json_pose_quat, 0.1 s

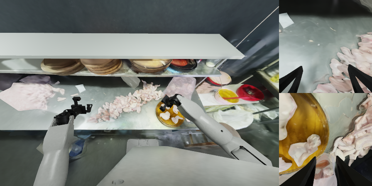R 483 -180 122, 30 14 -94, 61 73 31, 39. L 420 523 182, 71 1 -71, 1 -100 -1, 89. Base. Head 0 58. Camera 161 62 822, 52 0 -85, 1 -100 1
{"right": {"position": [0.483, -0.180, 0.122], "rotation": [0.119, 0.346, 0.923, 0.122], "gripper": 0.039}, "left": {"position": [0.420, 0.523, 0.182], "rotation": [0.006, -0.923, -0.003, -0.384], "gripper": 0.089}, "base": [0.000, 0.000, 0.000], "head": [0.000, 1.018]}

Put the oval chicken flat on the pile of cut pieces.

{"right": {"position": [0.504, -0.179, 0.124], "rotation": [0.110, 0.304, 0.941, 0.098], "gripper": 0.038}, "left": {"rotation": [0.006, -0.924, -0.003, -0.383]}}
